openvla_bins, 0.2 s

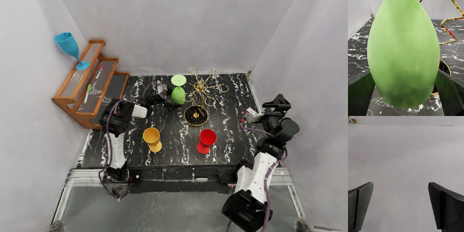R 451 -62 676, 5 -86 51, -3 -51 -86, 88. L 26 -103 870, 98 -20 1, 18 85 -49, 88. Camera 851, -3 -51 -86

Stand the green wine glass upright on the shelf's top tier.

128 128 128 128 128 128 255 128 128 128 128 128 128 255
